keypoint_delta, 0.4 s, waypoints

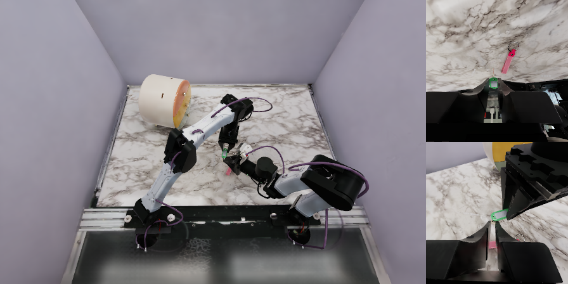R 62 762 345, -80 12 59, 59 1 81, 12. L 60 749 395, -2 100 -2, 97 2 -24, 20. Camera 852, 0 87 49, 100 0 0

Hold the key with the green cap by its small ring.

R498501502498499498504499505 L500500500488500503512500497
